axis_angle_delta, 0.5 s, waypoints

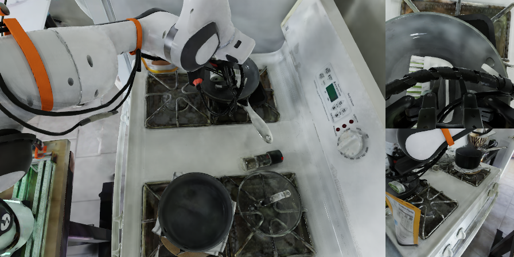R 737 326 78, 32 1 -95, 3 -100 0, 27. Camera 557 -130 687, 6 45 -89, 99 -12 0

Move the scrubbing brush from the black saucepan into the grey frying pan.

position: -4.1 -0.2 11.2; rotation: -0.24 0.97 0.01 0.9; gripper: 3.1
